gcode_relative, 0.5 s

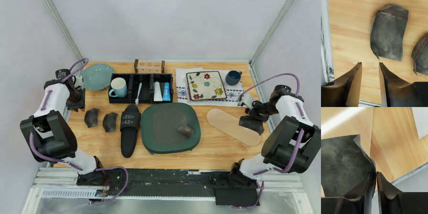R 283 -433 92, 31 21 -93, 88 -44 20, 5. L 307 435 120, 30 18 -94, 16 -98 -13, 26. Camera -112 13 856, 51 2 -86, 2 -100 -1

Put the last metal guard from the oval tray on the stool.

T1 G91 G1 X3.8 Y86.1 Z85.8 A-0.3 B-0.3 C11.8 S0.0
T2 G91 G1 X0.0 Y0.0 Z0.0 A0.0 B0.0 C0.0 S26.4
